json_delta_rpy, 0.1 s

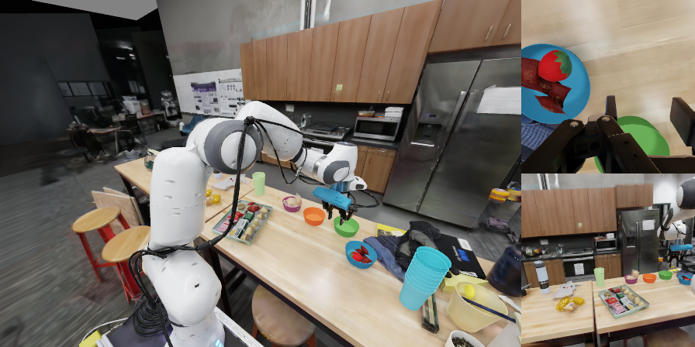R 545 -272 162, 0 -3 -100, 33 94 -3, 50. Camera -127 -335 701, 75 49 -44, 52 -85 -5

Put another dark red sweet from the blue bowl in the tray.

{"arm": {"position": {"x": -1.8, "y": -13.6, "z": 1.0}, "rotation": {"roll": 0.1, "pitch": 0.0, "yaw": -0.6}}}
